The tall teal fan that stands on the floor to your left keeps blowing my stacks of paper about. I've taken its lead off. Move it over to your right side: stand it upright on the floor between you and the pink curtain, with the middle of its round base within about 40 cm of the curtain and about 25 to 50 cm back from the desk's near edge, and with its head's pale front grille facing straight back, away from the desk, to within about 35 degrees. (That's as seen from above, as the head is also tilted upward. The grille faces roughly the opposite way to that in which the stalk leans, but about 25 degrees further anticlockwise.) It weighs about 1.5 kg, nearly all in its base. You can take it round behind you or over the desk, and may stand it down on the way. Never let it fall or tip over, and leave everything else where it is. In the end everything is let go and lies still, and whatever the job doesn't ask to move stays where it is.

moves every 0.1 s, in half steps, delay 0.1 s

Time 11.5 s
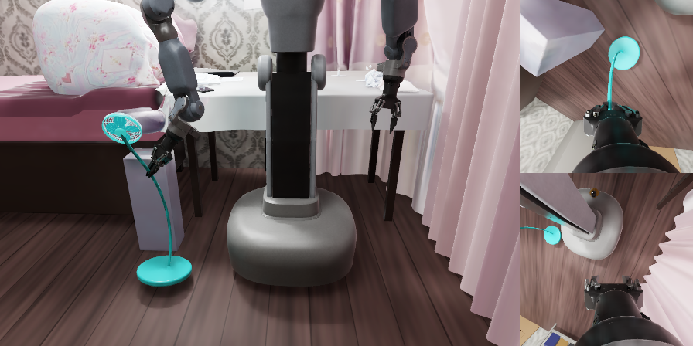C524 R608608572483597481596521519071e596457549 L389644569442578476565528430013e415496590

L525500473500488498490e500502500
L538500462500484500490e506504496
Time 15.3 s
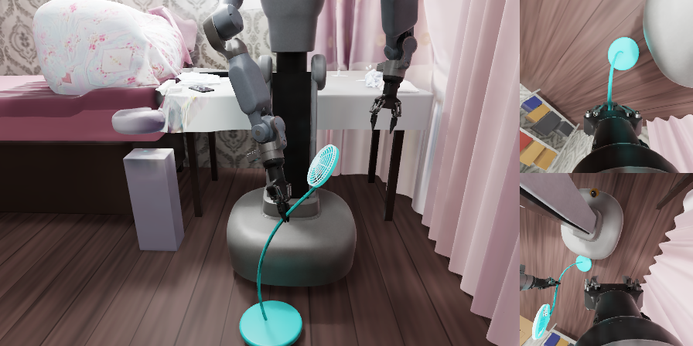C524 R608608572483597481596521519071e596457549 L518656500518583447562532571013e473512567

L531504485
L518498489500500502540
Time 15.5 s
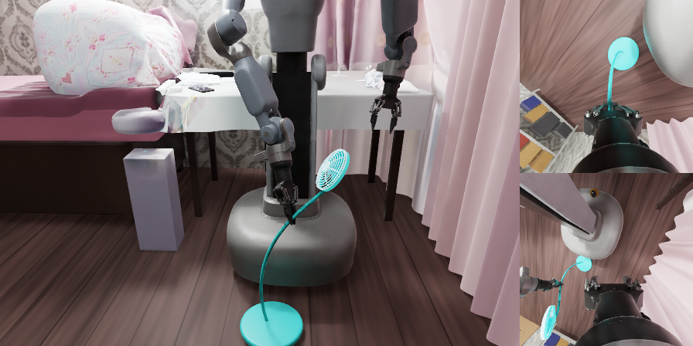C524 R608608572483597481596521519071e596457549 L521657498516583447562533571013e475515569

L516496497500498500540
L508500506502498500540e490508506
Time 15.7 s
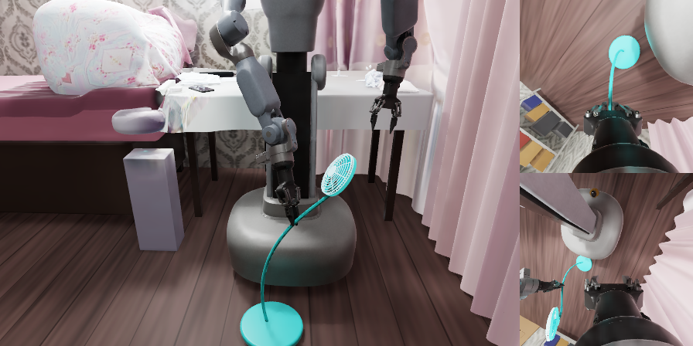C524 R608608572483597481596521519071e596457549 L523656496516583446562534571029e476516570

L503508514502500502530e488510507
L505512520504502500518
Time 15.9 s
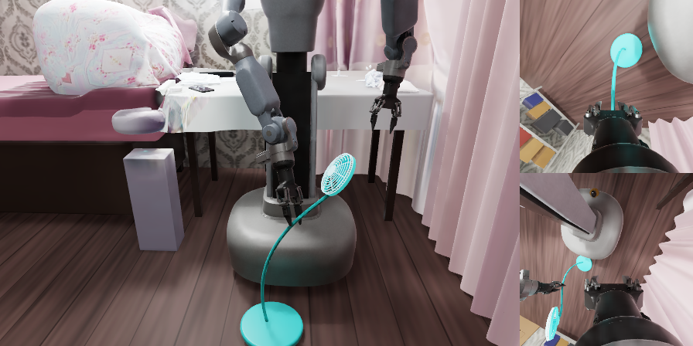C524 R608608572483597481596521519071e596457549 L522655495516582445562535571056e475516570

L511510520506498500509
L507506512
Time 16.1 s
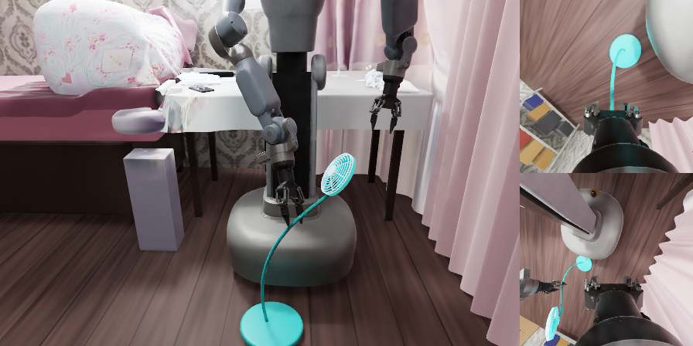C524 R608608572483597481596521519071e596457549 L523656496516583446562534571068e475517570

L502502504
hold
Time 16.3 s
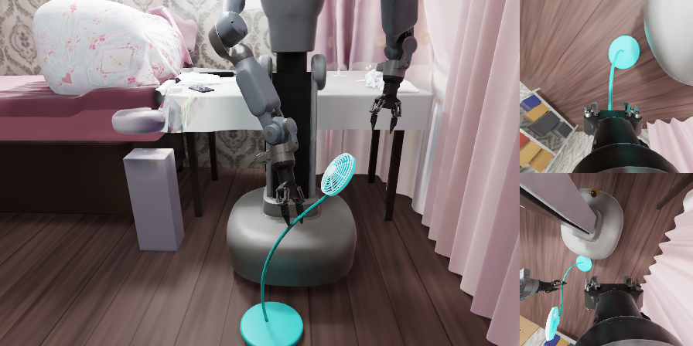C524 R608608572483597481596521519071e596457549 L523656497516583447561534571069e475517570

hold
hold
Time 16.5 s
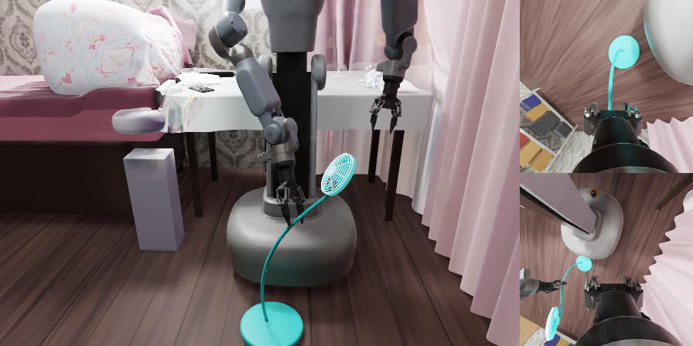C524 R608608572483597481596521519071e596457549 L523656497516583447561534571069e475517570

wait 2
R492506492 L496490508
R483512485498498502500 L495478514
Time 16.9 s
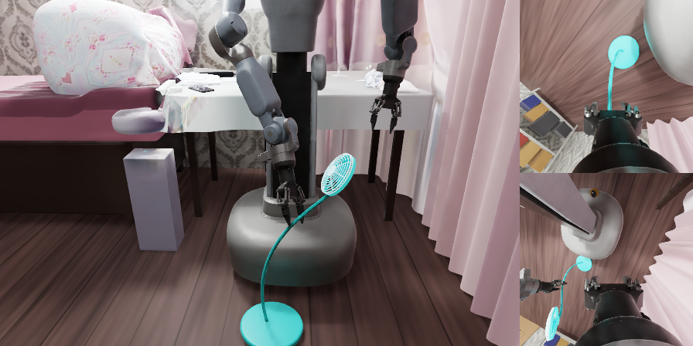C524 R608608572483597481596521519071e596457549 L523656497516583447561534572069e474516570

R460528466494498506500 L479452531
R448540454492498506500 L470434545e409444482
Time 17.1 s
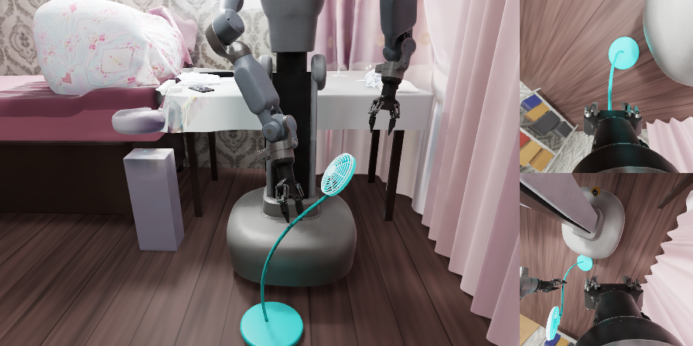C524 R606609570482596480596522519071e596458549 L522653499515583447561534571069e470513568

R423554433488498509500e514538499 L449426560e389438491
R404564416484496511500e516548499 L437426571
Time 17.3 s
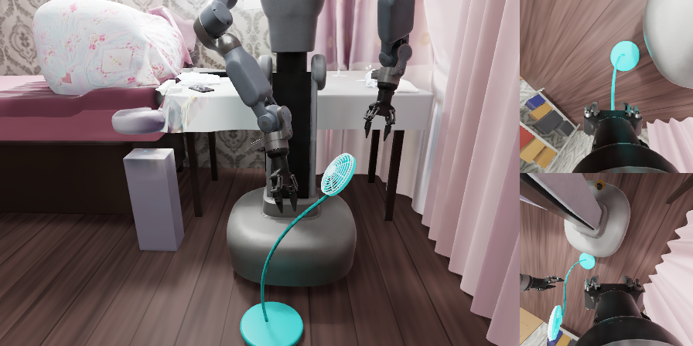C524 R600614565480595477595525520071e596461549 L516646503515583446561535571069e461507567

R394564407483496513500 L419436568
R396562409483496513500 L407448564
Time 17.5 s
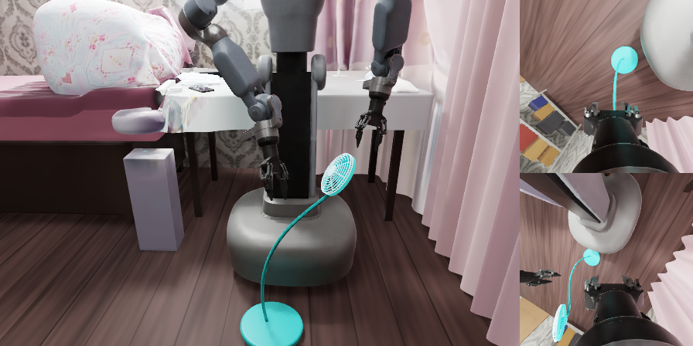C524 R590620557477593471593529520071e597466549 L508639509515583446562534571069e450500567

R394558407483496513500 L392462557
R394556407485496513500 L386468549
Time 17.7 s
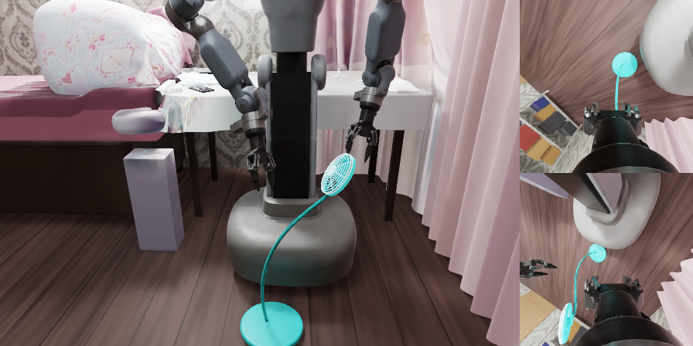C524 R579627548473590466592535519071e596473549 L498634515516583447561534571069e440494569

R391548403483496513500e492564506 L404480538e445452521
R391544403483496513500e494568510 L421486530e463462514
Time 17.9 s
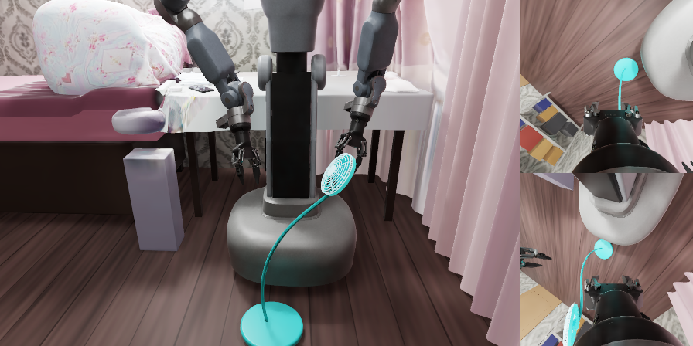C524 R568632538470587461590540519071e594479549 L486631519516583447561534571069e432489572

R391540401483494513500 L451490518
R387536399483496513500 L462496512
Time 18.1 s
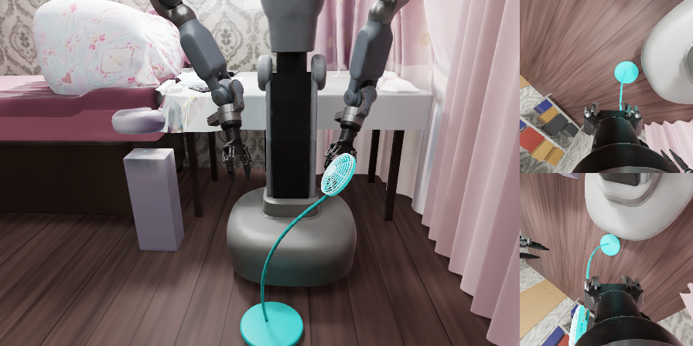C524 R557636529467583455588545518071e593486550 L479630522516583447561534571069e429485573

R394528407483496513500 L488498505
R406524412484494511500e481566521 L494500500
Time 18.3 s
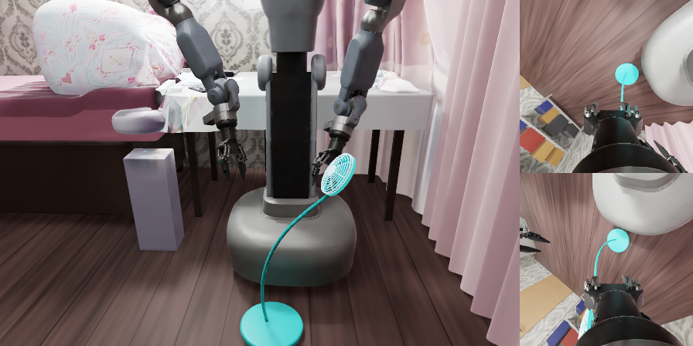C524 R546640520464578450585550516071e589493551 L477629523516583447561534572069e427484574

R425518429488496509500e493556520
R439510439488496509500
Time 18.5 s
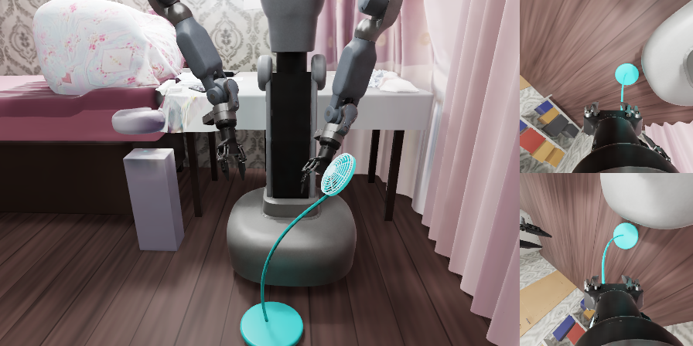C524 R537642512462575446583553515071e587499553 L477629523516584447561533572069e427484574

R462506458492496504500
R471504477
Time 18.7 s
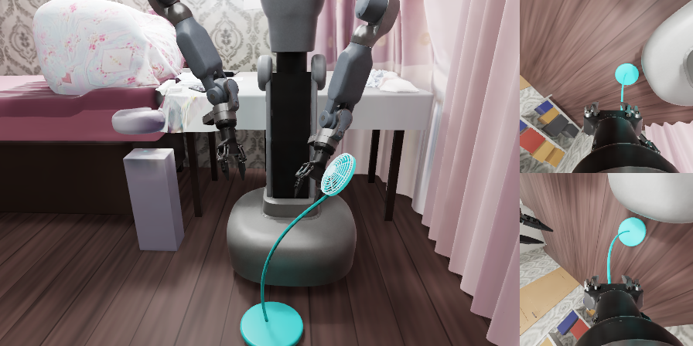C524 R532643507461572443582556514071e585502555 L477629523516584447561533572069e427484574

R489502488e512514505
R496500496e516510505
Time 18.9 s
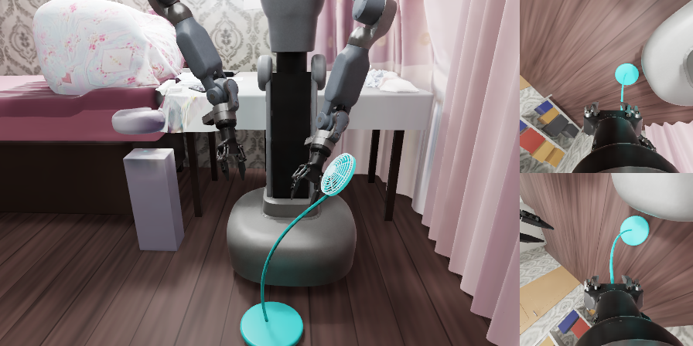C524 R529643505461571442582556514071e584504555 L477629523516584447561533572069e427484574

hold
hold
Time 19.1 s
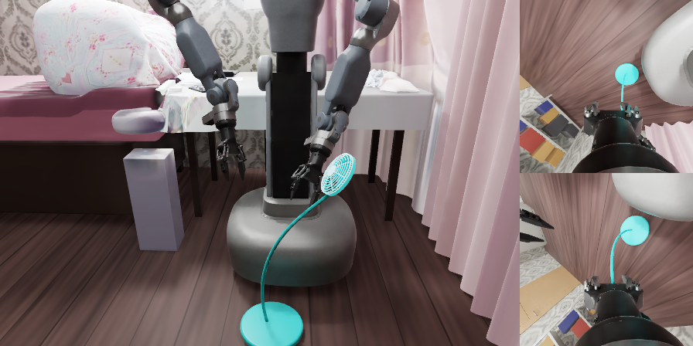C524 R529643504461571442582556514071e586504556 L476629523516584447561533572069e427484574

hold
R498510492
R497518486
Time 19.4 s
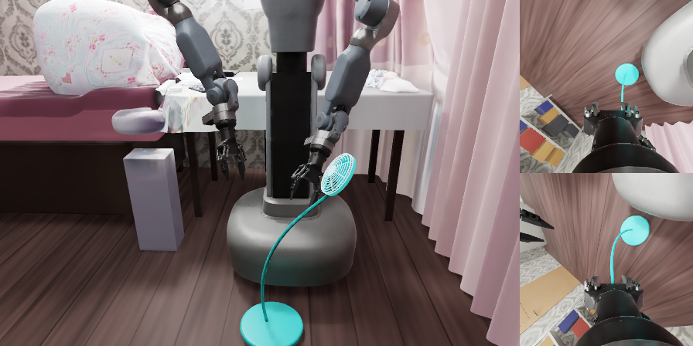C524 R529643504461571442581556514071e586505556 L476629523516584447561533572069e427484574

R491536470498498500500
R486552457e490566537
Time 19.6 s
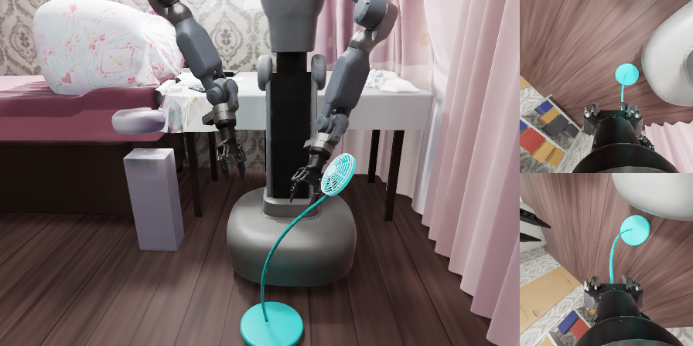C524 R529646503461571442581556514071e585508557 L476629523516583447561533572069e427484574

R486548459498498500466e492566538
R496536458498496500466
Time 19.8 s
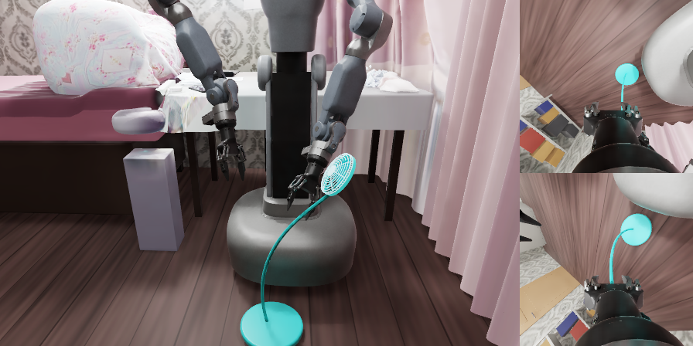C524 R527652499461571442581556514066e583514561 L476629523516583447561533572069e427484574

R493520468498498500476
R493512480498500500492
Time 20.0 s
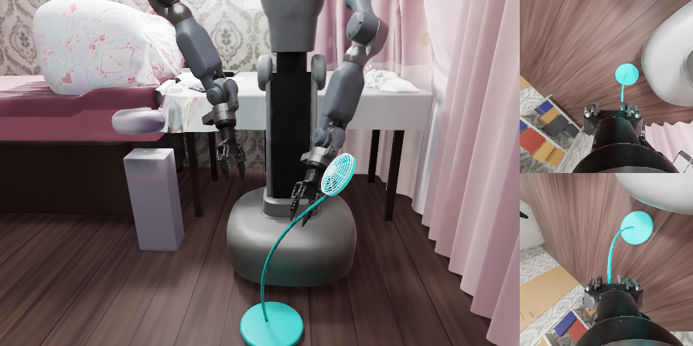C524 R526655496461571441581557515041e582519564 L476629523516583447561533572069e427484574

R498506490500500500462
R500502496500500500463e508506506
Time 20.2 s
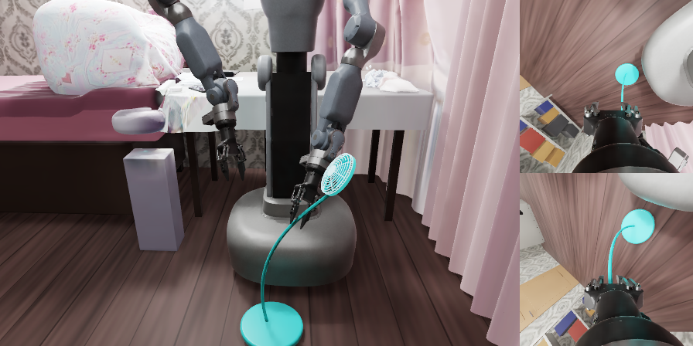C524 R526656494461571441581557515032e581520565 L476629523516583447561533572069e427484574

R498498498500500500475e510504504
R500500500500500502489
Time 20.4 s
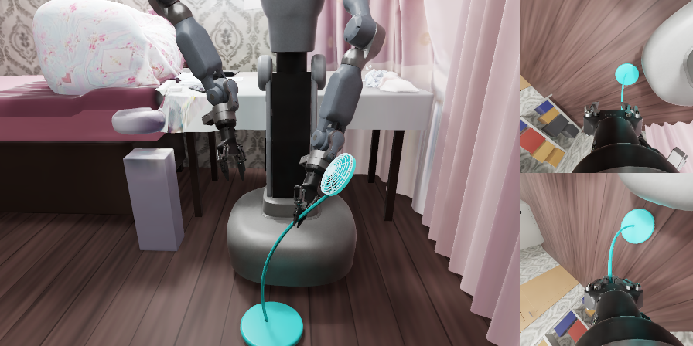C524 R525656494461571441581556515013e581521565 L476629523516583447561533572069e427484574

R500500500500500500489
R500500500500500500488
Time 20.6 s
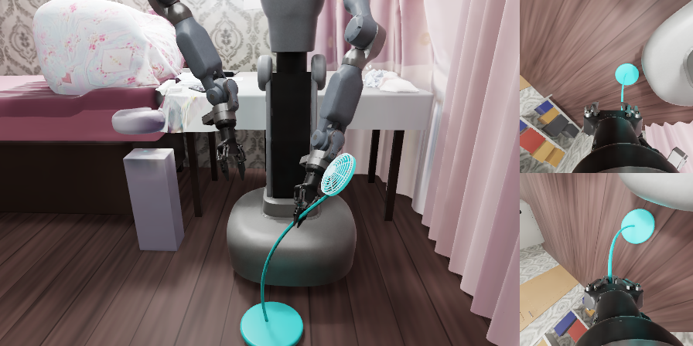C524 R525656494461571441581557515013e582521566 L476629523516583447561533572069e427484574

R492496502
R484492505498500496490
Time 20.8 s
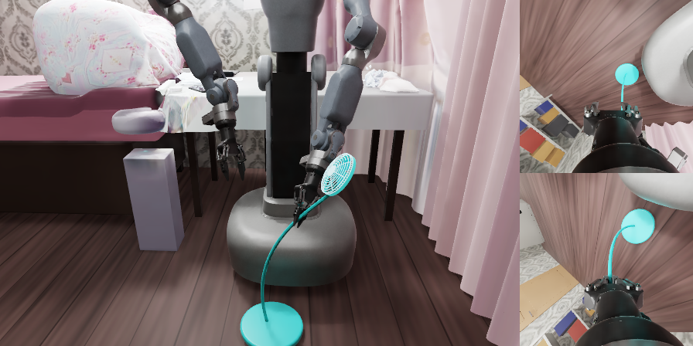C524 R525656494461571441581557515013e582521566 L476629523516583447561533572069e427484574

R464484512498500492490
R443478515496502490490
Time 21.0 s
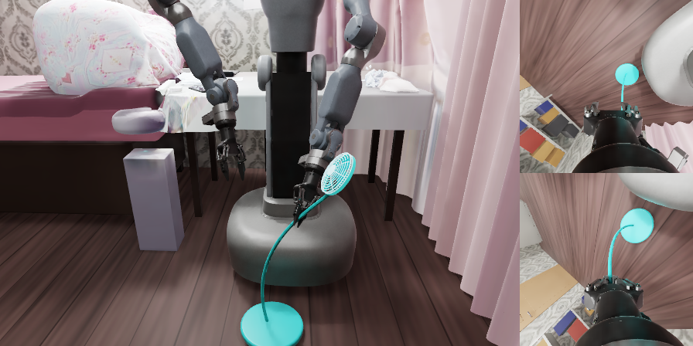C524 R525656495464572440582554515013e581520565 L476629523516583447561533572069e427484574

R427472519496504490490e474490493
R421470524495504488490e476494497
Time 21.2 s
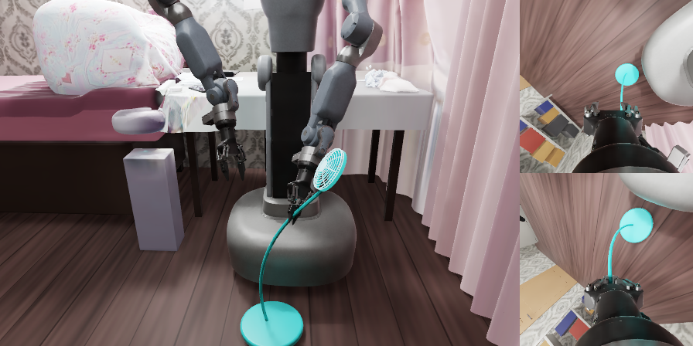C524 R520654496467572439585550514013e578519564 L476629523516583447561533572069e427484574

R429466521498500492490
R435462517496502494490
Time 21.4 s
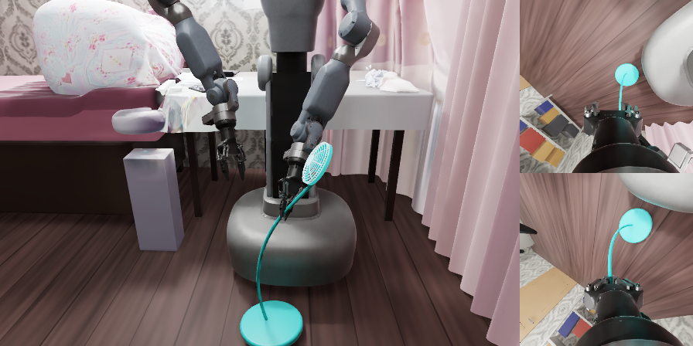C524 R514651499471573438588546514013e576518564 L476629523516583447561533572069e427484574

R454456504496502496490
R466450494496500498490
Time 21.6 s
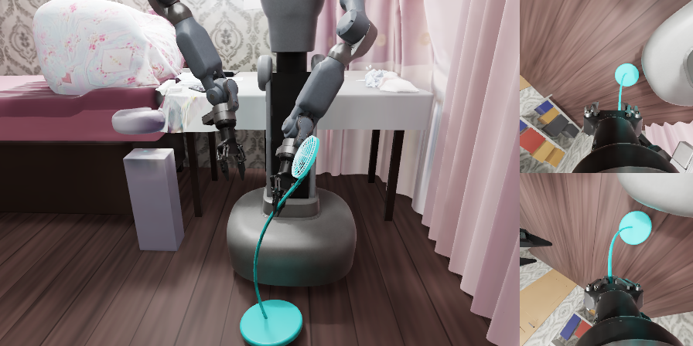C524 R510649502473574439589543513012e575517563 L476629523516583447561533572069e427484574

R475452483e520490491
R481458477492500502490e528500499
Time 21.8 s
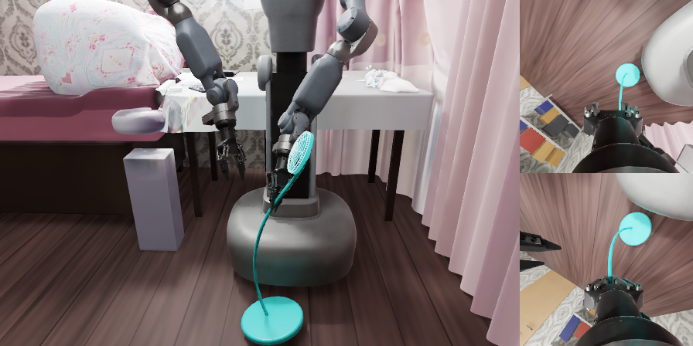C524 R508647503474575439590541513013e575516562 L476629523516583447561533572069e427484574

R489472480496498504490
R487480487
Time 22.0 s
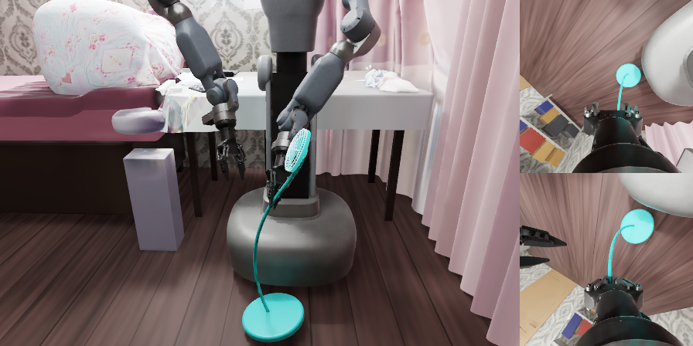C524 R508645503475575438590542513013e578517562 L476629523516583447561533572069e427484574

R487480483496500504490
R487480479494500504490
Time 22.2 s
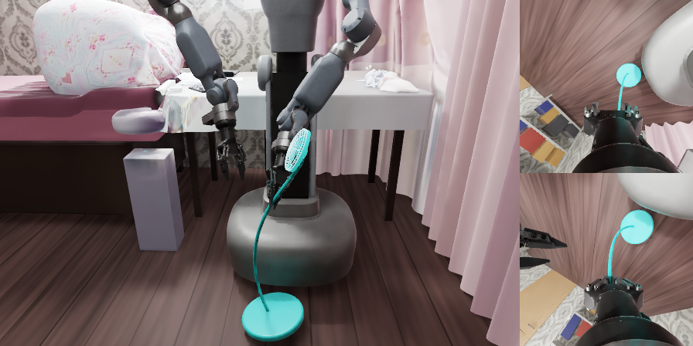C524 R507645503474575439590542514012e578517563 L476629523516583447561533572069e427484574

R489480478494500502490
R491482482
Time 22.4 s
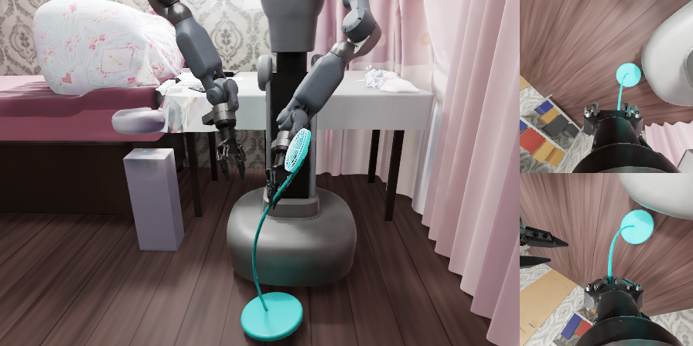C524 R507644503474575439590542513012e578517562 L476629523516583447561533572069e427484574

R493488488
R496494494
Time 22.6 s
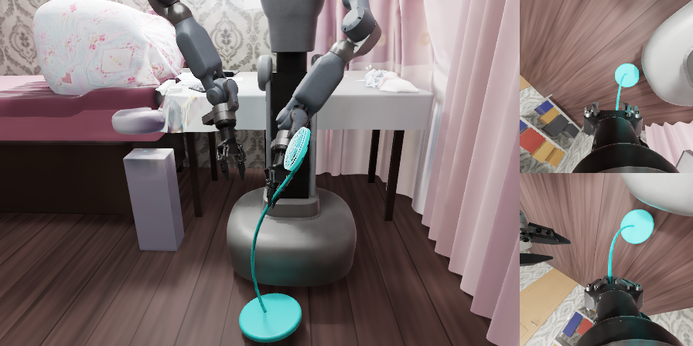C524 R506643501474574438589543513012e578516562 L476629523516583447561533572069e427484574

hold
hold
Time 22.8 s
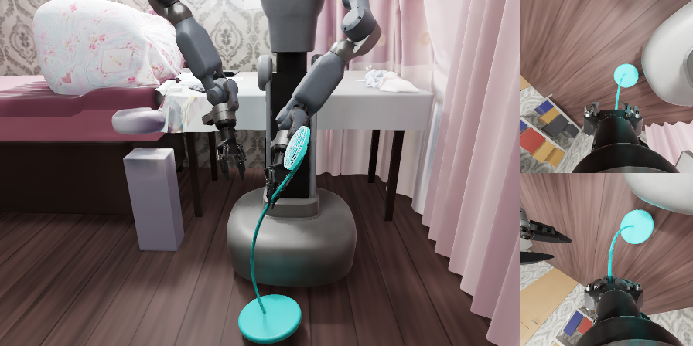C524 R506642501474573437589543513012e578516562 L476629523516583447561533572069e427484574

hold
hold
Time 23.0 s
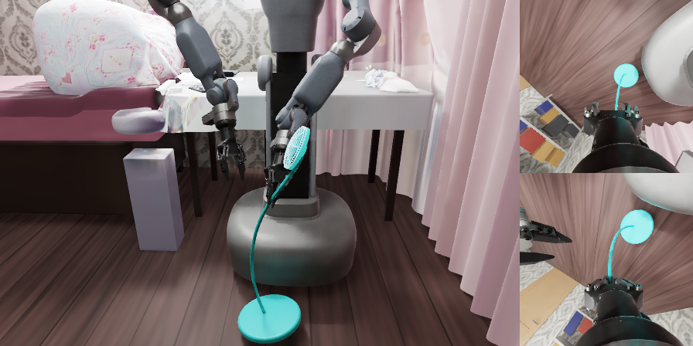C524 R506642501474573437589543513012e578516562 L476629523516583447561533572069e427484574

hold
R506500498
R510500496500498500490
R524500491500494500490
R534500488500490502490e539518510
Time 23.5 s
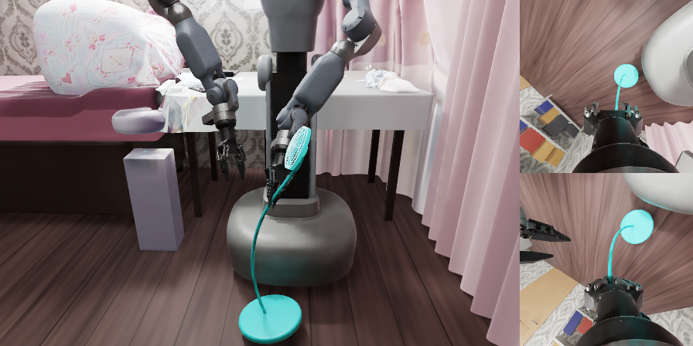C524 R507642500474573437589543513012e579516562 L476629523516583447561533572069e427484574

R551500488500486500490e549520514
R564506491502484500490
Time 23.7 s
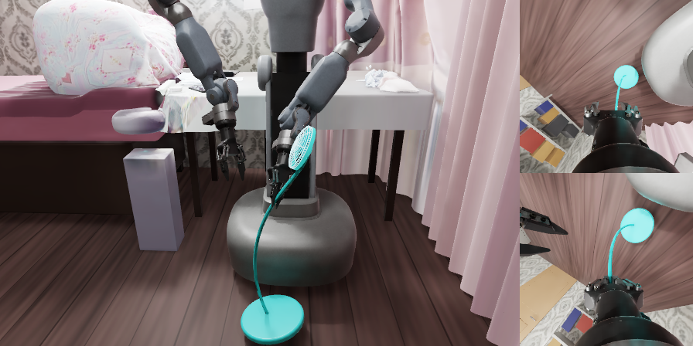C524 R511641498476573435589543516012e582517563 L476629523516583447561533572069e427484574

R572508493502482500490
R582506488502478502490
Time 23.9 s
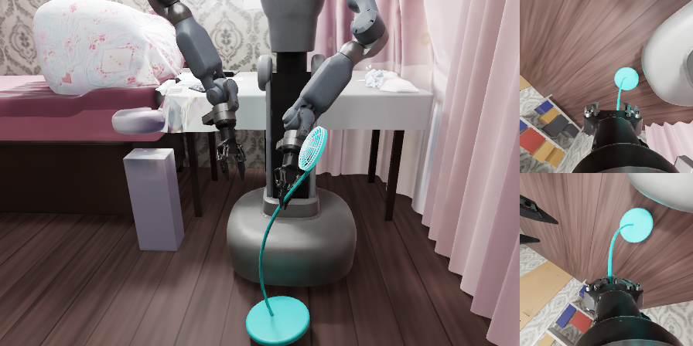C524 R518642497480573434588543522012e586518564 L476629523516583447561533572069e427484574

R598504488502474500490e557512515
R608504489502472500490e563514519
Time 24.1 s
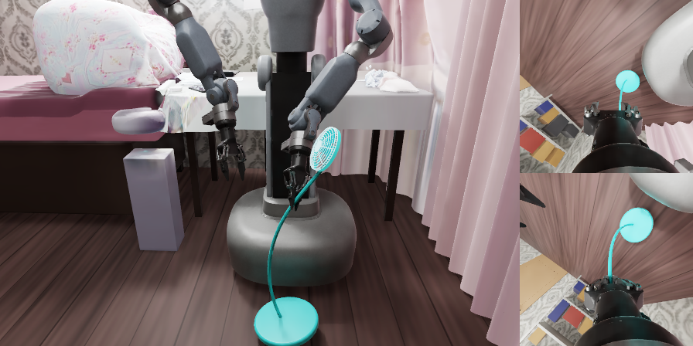C524 R527642495486573433585543529012e591519564 L476629523516583447561533572069e427484574

R614506495502470502490
R612506501502470500490
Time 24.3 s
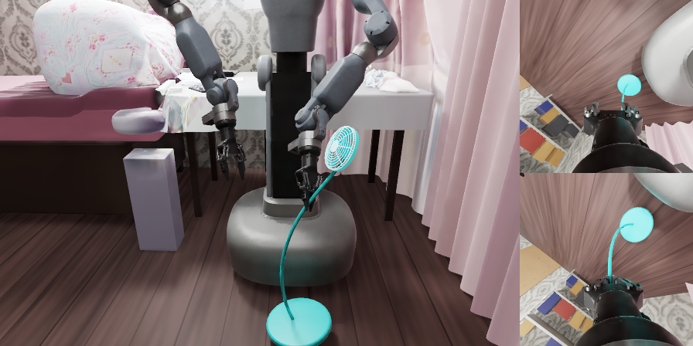C524 R538642493493573432582543538012e597520566 L476629523516583447561533572069e427484574

R608504507502470500490
R609504513500470502490e580550576
